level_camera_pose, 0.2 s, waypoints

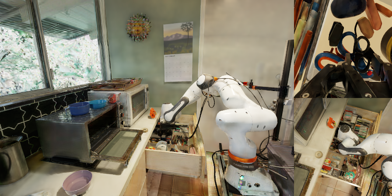R 125 670 1205, -10 100 1, -99 -10 -8, 42. Camera 737, -1 22 97, 100 4 0
R531668551490600501401490492042

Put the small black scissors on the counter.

R530669552489599502401489491002
